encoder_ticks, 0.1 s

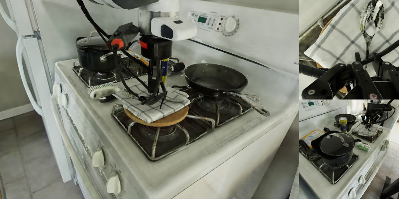R joints 17 0 -20 -128 -1 129 38, 528 -29 76, 0 0 -100, 67 74 1, 26. Camera 228 -377 351, 54 65 -53, 79 -62 4
2240,2050,1819,596,2042,3514,2486,26

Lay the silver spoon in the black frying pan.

2240,2050,1822,598,2036,3508,2492,0
